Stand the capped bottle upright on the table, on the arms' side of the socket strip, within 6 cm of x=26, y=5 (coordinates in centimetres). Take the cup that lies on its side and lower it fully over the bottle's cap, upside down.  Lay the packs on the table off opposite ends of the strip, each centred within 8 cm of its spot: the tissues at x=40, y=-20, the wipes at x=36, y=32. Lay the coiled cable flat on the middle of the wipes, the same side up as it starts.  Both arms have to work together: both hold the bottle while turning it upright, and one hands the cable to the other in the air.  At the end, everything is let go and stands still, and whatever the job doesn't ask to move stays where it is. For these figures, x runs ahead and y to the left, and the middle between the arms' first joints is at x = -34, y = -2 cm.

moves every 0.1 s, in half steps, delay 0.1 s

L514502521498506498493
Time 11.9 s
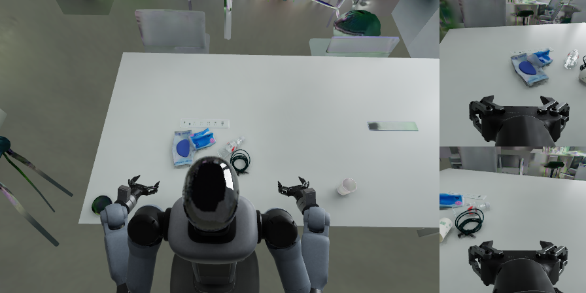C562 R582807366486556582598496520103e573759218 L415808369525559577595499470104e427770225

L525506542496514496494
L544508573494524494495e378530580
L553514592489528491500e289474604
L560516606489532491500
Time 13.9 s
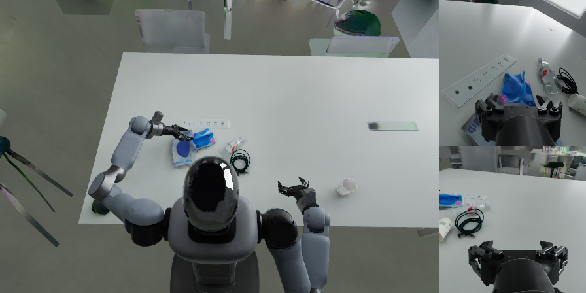C562 R582807366486556582598496520103e573759218 L463821437576562520548467418089e384766334

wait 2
L513512507
L529526512
L543536513498502498500
L543538515
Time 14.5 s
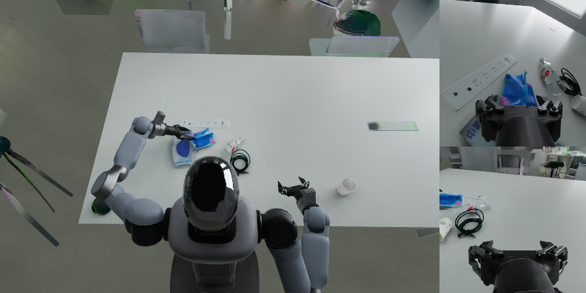C562 R582807366486556582598496520103e573759218 L466824439576561520547467418089e386767335

L533532516
L529526512e515500517
L523522508e509496513
L521518506
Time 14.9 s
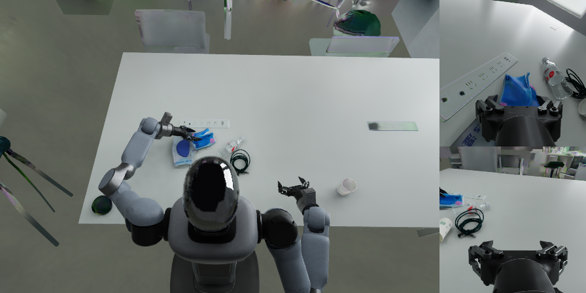C562 R582807366486556582598496520103e573759218 L473831441577561519547467418089e391769339

L512510503500500498495
L504506500500498500495
L500506498500498500492
L500504496500500500492e494494502
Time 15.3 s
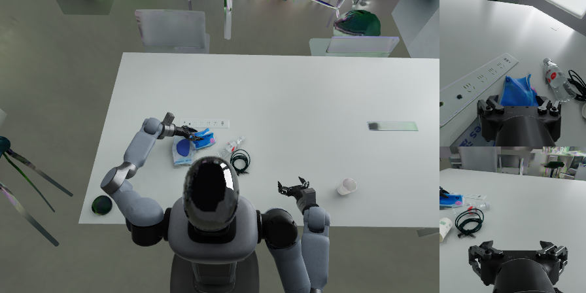C562 R582807366486556582598496520103e573759218 L475832442577561520547467418084e393769341

L500504498498500500492e496492504
L498502500500500502492
L500500500500500500492
L502500498500500500492
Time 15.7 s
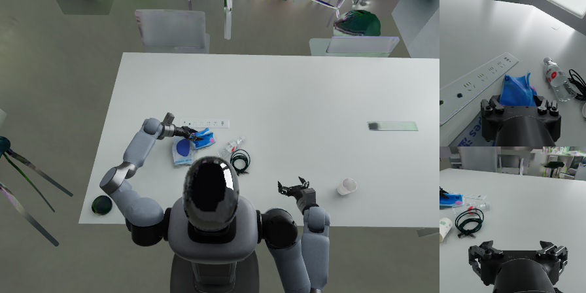C562 R582807366486556582598496520103e573759218 L475832442577561520548467419075e392769341

L502502498500500500492
L502502500500500500492
L500502500500500500492
L500500500500500500492
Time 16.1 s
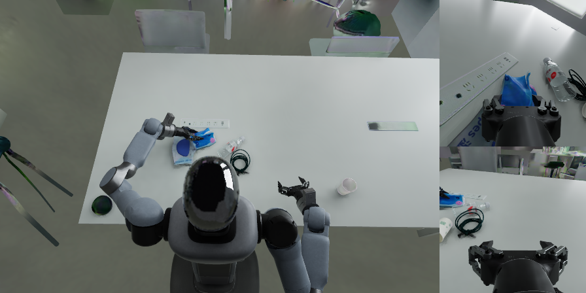C562 R582807366486556582598496520103e573759218 L475832442577561520547467418068e392769341

L500500500500500500492
L498500500500500500495
L500474500500500500506
L500448500
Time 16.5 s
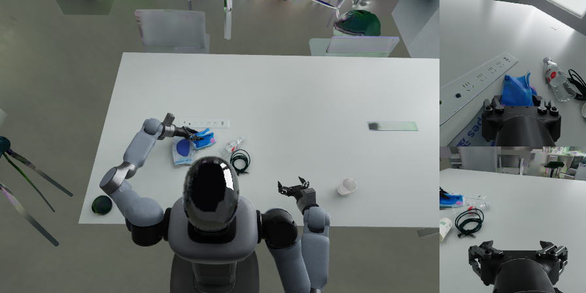C562 R582807366486556582598496520103e573759218 L476832442577561520547467418067e392769341

L534430520502494498500
L565428537504488496500
L604452544504486494500
L616474551501482492500e557518532
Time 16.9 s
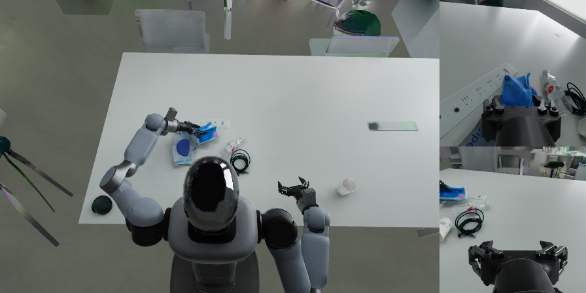C562 R582807366486556582598496520103e573759218 L482822447575561525553467422067e394769342

L622492553501478492500e563516535
L617502557502476496500
L621500557502476494500
L621500557499476492500
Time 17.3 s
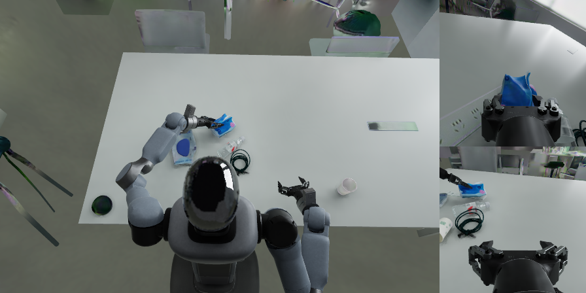C562 R582807366486556582598496520103e573759218 L506820459572557539564466431067e409773349

L615506557499476492500e601510532
L613508560499478492500e599496535
L596518555502480496500
L586524548500482496500
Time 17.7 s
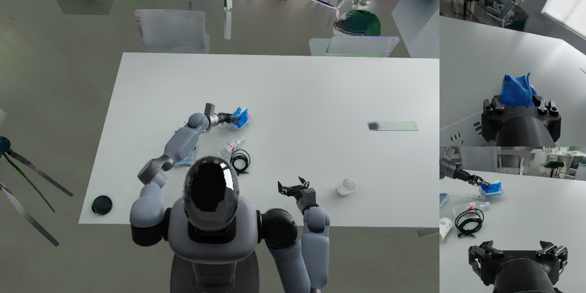C562 R582807366486556582598496520103e573759218 L530821471568554550573463442067e429776354

L550546528498488498500
L519554519500492498500e531484516
L497554508e507486514
L494546502
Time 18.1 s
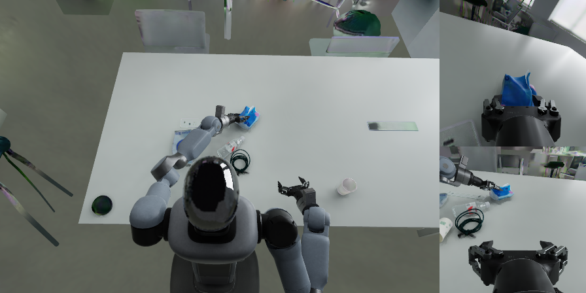C562 R582807366486556582598496520103e573759218 L540830475565552555576461448067e441775357

L498516504500500500521
L500504502500500500521
L502500500500500500516
L502498500500500500505e494492506
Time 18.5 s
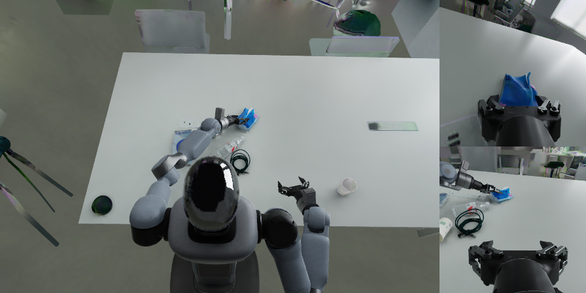C562 R582807366486556582598496520103e573759218 L539834476564552556576461448085e442774358

Le494492506
hold
hold
hold
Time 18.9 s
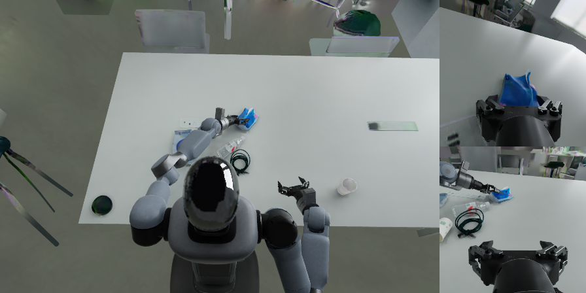C562 R582807366486556582598496520103e573759218 L539834476564553556576462448088e441773358

hold
hold
hold
hold
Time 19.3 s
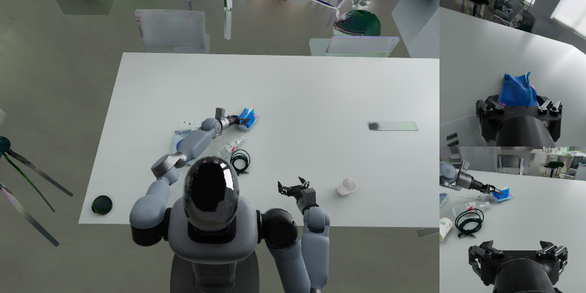C562 R582807366486556582598496520103e573759218 L539834476564552556576461448088e441773358

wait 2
L487482487
L472464476
L459442459
L454428445500502500500e402506475
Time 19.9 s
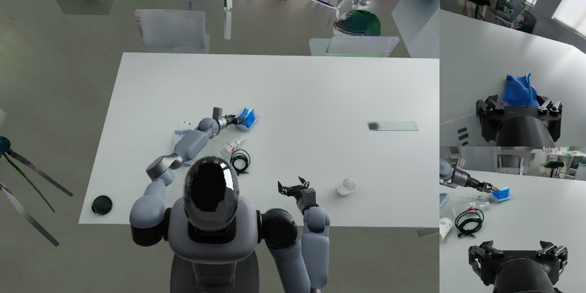C562 R582807366486556582598496520103e573759218 L534829474563553556577462449088e434774356

L437436435496500504507e396500472
L426452427493498511507
L420470420487496513506
L414478418487494515500
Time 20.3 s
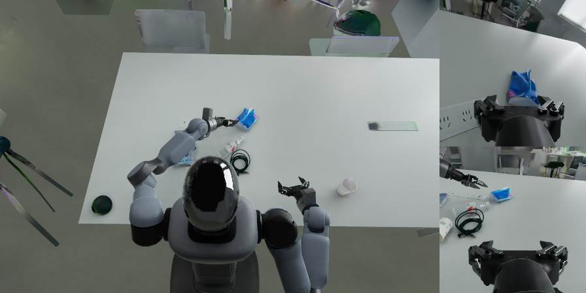C562 R582807366486556582598496520103e573759218 L518820461558560555581464454093e414775350

L406484419485492517500e407472469
L403490417485492517500e398446482
L400492421485492519500
L400494421485490519500
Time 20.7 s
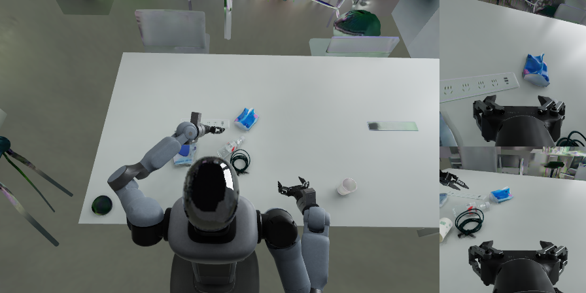C562 R582807366486556582598496520103e573759218 L499819447548571551587468463095e398771344

L404494421483492519508e426442476
L402496421483492519508e428438475
L400494429486490521506
L402498425485492519500
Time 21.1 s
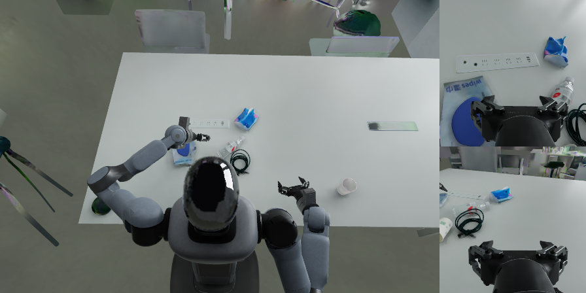C562 R582807366486556582598496520103e573759218 L473819430531584544594479475102e381759338

L406498427485492517500e445442468
L402502429485490519500e448436470
L409502435485492519500
L413506436485492517500
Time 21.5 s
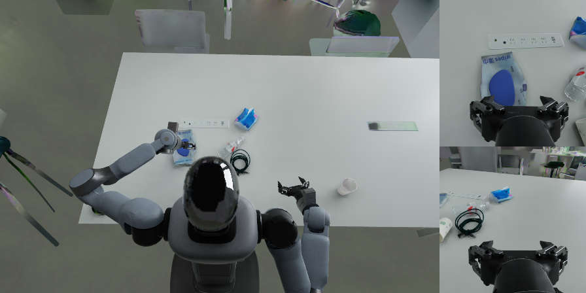C562 R582807366486556582598496520103e573759218 L453820414516592535598489484102e371748331

L441518464491496511500
L473530486494498506500e492478499
L492526495e496484506
L492508501
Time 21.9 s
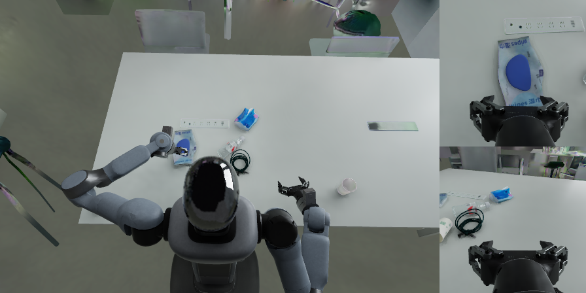C562 R582807366486556582598496520103e573759218 L443824407508595530599495487102e367743328

L496498504
hold
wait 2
L501518514
L502534526502502500500
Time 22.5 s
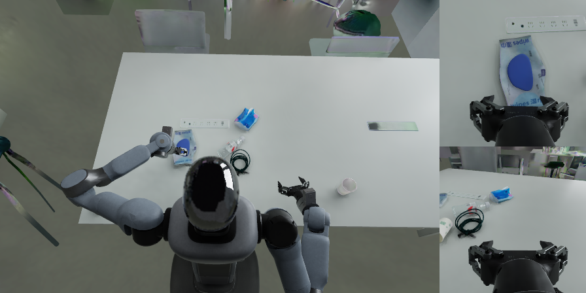C562 R582807366486556582598496520103e573759218 L442824408508595530599496488102e367743328

L502552524
L502562520e514502523
L503556516e512494525
L499544516
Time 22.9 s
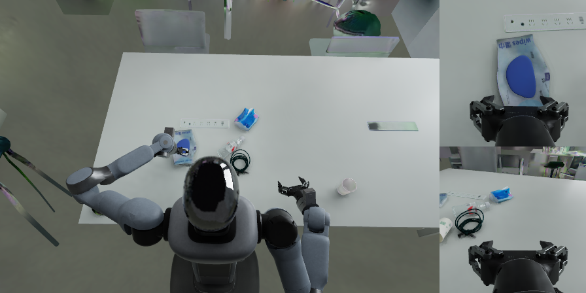C562 R582807366486556582598496520103e573759218 L443833412509595530599495487102e369745331

L501532514
L501530508
L500520502498500500493e503482516
L500510500498500500493e499472516
